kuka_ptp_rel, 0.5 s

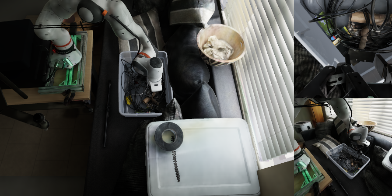R joints -12 48 -12 -108 18 153 2, 543 -252 -80, -3 1 -100, 62 78 -1, 45. Camera 472 -909 1149, 2 45 -89, 100 -6 0

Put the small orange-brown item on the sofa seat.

PTP_REL {A1 -0.32, A2 9.00, A3 1.35, A4 7.02, A5 1.37, A6 2.34, A7 2.83}
GRIP(44.0)
